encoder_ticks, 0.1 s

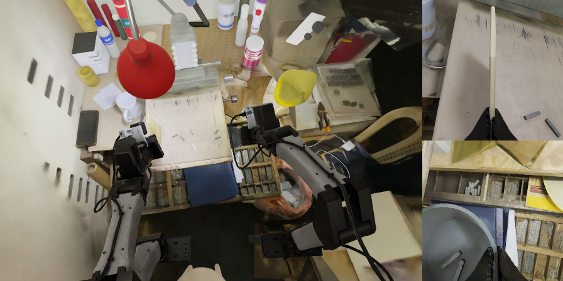R joints 16 97 66 -27 -9 7, 395 -88 93, 45 29 -85, 24 -95 -20, 6. L joints 8 67 37 -2 13 -14, 363 240 157, 84 -12 -53, 7 -94 32, 3. Camera 50 51 842, 40 -2 -92, -4 -100 0
2231,3155,2797,1740,1943,2131,6,2137,2812,2467,2026,2195,1886,3

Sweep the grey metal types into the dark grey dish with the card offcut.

2231,3155,2797,1740,1943,2131,0,2072,2822,2435,2057,2170,1854,0
